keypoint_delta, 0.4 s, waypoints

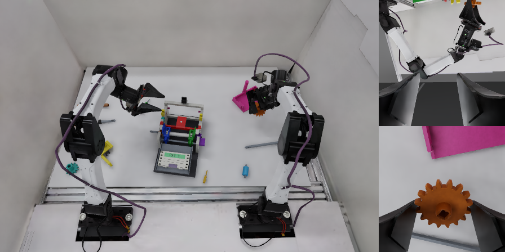R 314 853 622, -22 86 46, 92 3 38, 74. L -116 700 534, 84 54 -10, 19 -12 98, 55. Camera 946, 0 85 53, 100 0 0

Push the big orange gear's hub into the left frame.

R449489514516471548439472519 L501498510499487531500519529
